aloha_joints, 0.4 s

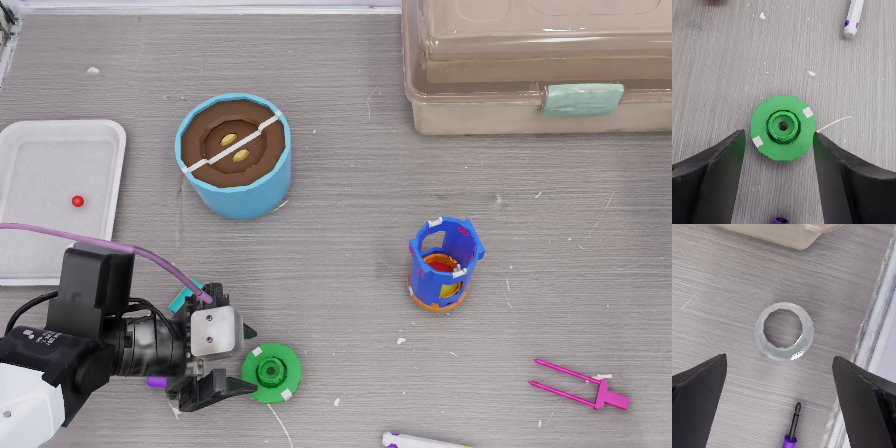R joints -26 101 76 -28 -26 -34, 416 -447 124, 68 16 -72, 27 -96 4, 87. L joints -11 66 29 -24 56 57, 194 140 87, 11 -87 -48, -99 -11 -2, 56. Camera 0 8 856, 42 4 -90, 2 -100 -4
[-0.191, 1.147, 0.515, -0.425, 0.975, 0.992, 0.62, -0.460, 1.758, 1.324, -0.493, -0.459, -0.591, 0.96]

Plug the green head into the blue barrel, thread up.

[-0.188, 1.152, 0.516, -0.462, 0.965, 1.006, 0.61, -0.469, 1.823, 1.305, -0.408, -0.483, -0.567, 0.98]
